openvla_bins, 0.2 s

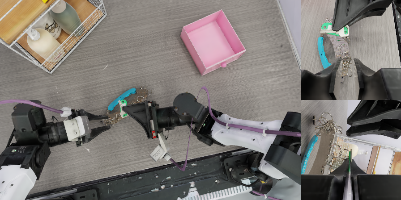R -67 31 639, -97 16 20, -21 -6 -98, 4. L -130 66 639, 91 -22 35, 30 93 -19, 20. Camera 764, 0 -18 -98

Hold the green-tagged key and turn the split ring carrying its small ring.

126 124 123 128 128 128 0 126 130 126 129 127 124 61
